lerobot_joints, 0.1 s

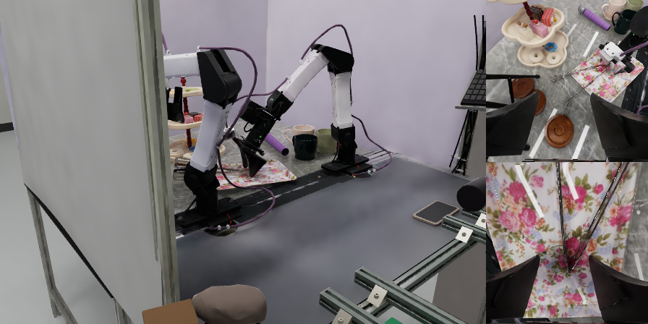R joints 63 99 51 -11 -2 -2, 165 29 36, 22 50 -84, 92 -40 0, 86. L joints 26 73 65 -77 70 84, 250 270 247, 44 -83 -34, -88 -47 0, 85. Camera -881 879 583, 73 -58 -36, -62 -78 0
{"right_j1.pos": 62.9, "right_j2.pos": 98.6, "right_j3.pos": 51.4, "right_j4.pos": -10.8, "right_j5.pos": -2.0, "right_j6.pos": -2.2, "right_grip.pos": 98, "left_j1.pos": 25.8, "left_j2.pos": 72.9, "left_j3.pos": 65.1, "left_j4.pos": -77.3, "left_j5.pos": 69.7, "left_j6.pos": 84.0, "left_grip.pos": 98}

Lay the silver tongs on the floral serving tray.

{"right_j1.pos": 62.7, "right_j2.pos": 98.6, "right_j3.pos": 51.6, "right_j4.pos": -11.0, "right_j5.pos": -2.3, "right_j6.pos": -2.5, "right_grip.pos": 100, "left_j1.pos": 25.8, "left_j2.pos": 72.9, "left_j3.pos": 65.1, "left_j4.pos": -77.3, "left_j5.pos": 69.7, "left_j6.pos": 84.0, "left_grip.pos": 99}
